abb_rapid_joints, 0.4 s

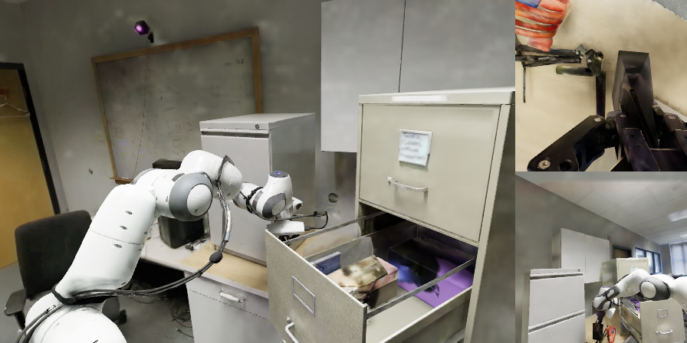R joints -3 35 -1 -89 9 138 -39, 758 -41 183, 24 8 -97, -48 88 -4, 22. Camera -168 -547 789, 80 54 -26, 54 -84 -5
MoveAbsJ [-3.3,35.5,-1.4,-89.2,9.1,137.8,-39.0], vmax, fine, tool0;
g_MoveTo 22.2;

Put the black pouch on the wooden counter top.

MoveAbsJ [-3.6,43.6,0.9,-85.1,10.4,143.1,-42.2], vmax, fine, tool0;
g_MoveTo 0.2;
